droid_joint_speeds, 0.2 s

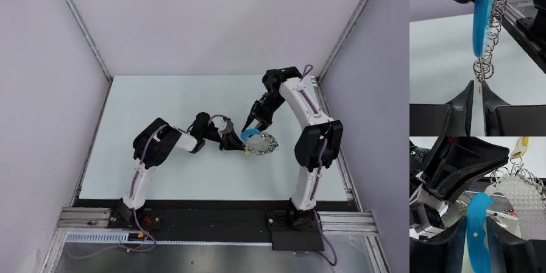R joints 13 113 109 -92 -32 37, 288 -127 205, -21 49 -84, -47 -81 -35, 27. L joints -38 129 65 63 68 -1, 280 -120 101, -29 -96 0, -96 29 2, 9. Camera -171 14 939, 51 2 -86, 2 -100 -2

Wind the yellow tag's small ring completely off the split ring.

[0.00, 0.00, 0.00, 0.00, 0.00, 0.00, 1.00, 0.00, -0.01, -0.01, 0.00, 0.00, 0.00, 0.88]
